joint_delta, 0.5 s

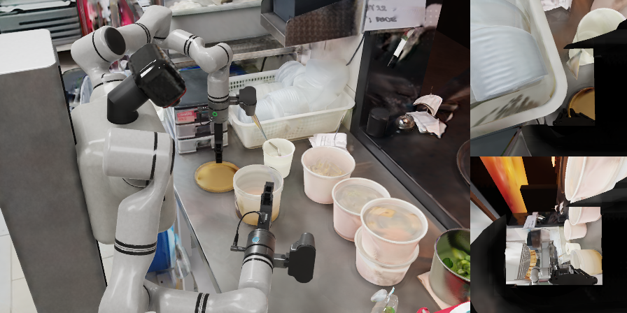R joints -18 111 -71 -92 -62 -90 178, 270 -144 192, 49 87 0, 0 0 -100, 30. L joints -45 -70 129 102 105 86 -216, 285 238 19, 0 0 -100, -34 -94 0, 12. Camera -107 -926 932, 29 75 -59, 94 -35 1

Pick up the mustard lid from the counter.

R500500500500500500500499 L505490507493511492502499
